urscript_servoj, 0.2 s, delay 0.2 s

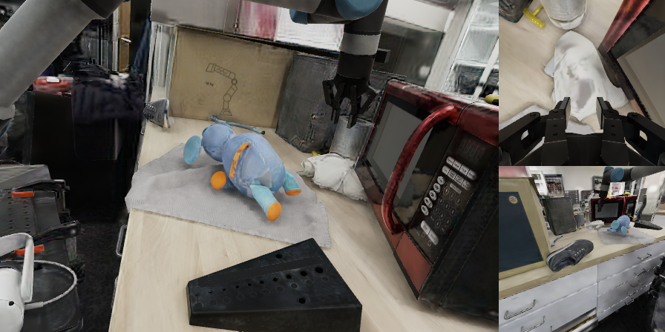R joints -187 -51 49 -99 -81 -41, 817 75 183, 19 13 -97, 57 -82 0, 32. Camera 379 -552 297, 31 88 -36, 95 -26 18
servoj([-3.2634, -0.8920, 0.8599, -1.7197, -1.4113, -0.7139])
rq_move(159)

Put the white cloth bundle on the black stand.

servoj([-3.2544, -0.8745, 0.9351, -1.8136, -1.4120, -0.7073])
